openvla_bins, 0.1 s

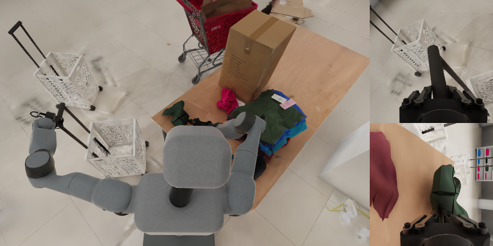R 25 -16 1467, -69 -22 69, -35 -73 -59, 10. L -829 -37 1310, -31 -23 92, 89 26 36, 32. Camera 1287, 2 -53 -85

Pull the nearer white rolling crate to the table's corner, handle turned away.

128 125 122 128 128 128 0 131 133 125 128 134 137 0
